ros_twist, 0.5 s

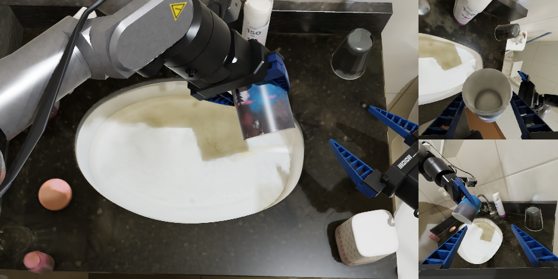R 412 -215 169, 67 72 -17, 64 -68 -35, 100. L 457 -70 187, -1 -53 -85, 8 -85 53, 79. Camera 129 -3 984, 31 1 -95, 2 -100 0

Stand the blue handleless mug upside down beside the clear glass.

right_twist: {linear: {x: 0.000, y: 0.000, z: 0.000}, angular: {x: 0.00, y: 0.00, z: 0.00}}
right_gripper: {position: 0.101}
left_twist: {linear: {x: 0.009, y: -0.103, z: -0.011}, angular: {x: -0.56, y: 0.30, z: 0.30}}
left_gripper: {position: 0.060}
